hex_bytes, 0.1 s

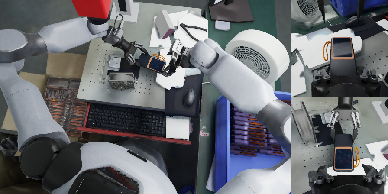R 87 803 409, -38 86 34, 39 -19 90, 90. L -1 873 461, 71 67 -23, -43 15 -89, 69. Camera 937, 0 96 29, 100 0 0

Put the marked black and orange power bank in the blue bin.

7F97E189E80C7FE806000800800800800800800AFB
